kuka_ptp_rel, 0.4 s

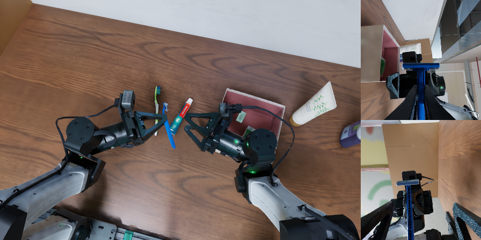R joints 20 103 38 62 -57 90, 334 19 191, 23 97 -3, -6 -2 -100, 75. L joints -8 82 21 63 49 -87, 321 84 215, 56 -83 0, -4 -3 100, 9. Camera 141 -9 760, 33 8 -94, 24 -97 0

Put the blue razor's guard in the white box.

R: PTP_REL {A1 0.55, A2 0.27, A3 0.44, A4 -0.55, A5 0.60, A6 -0.20}
R: GRIP(75.9)
L: PTP_REL {A1 0.06, A2 0.16, A3 0.11, A4 0.19, A5 -0.03, A6 0.39}
L: GRIP(2.6)
